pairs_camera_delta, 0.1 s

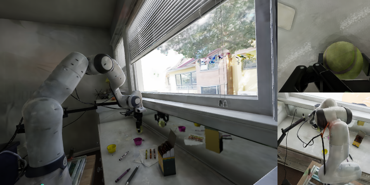R 10 330 990, 9 99 5, 19 -7 98, 65. Camera 415, -9 -99 -6

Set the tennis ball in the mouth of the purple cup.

position x=+0 y=+0 z=+0 rotation rx=-0.1 ry=+0.0 rz=+0.1 grip=-40
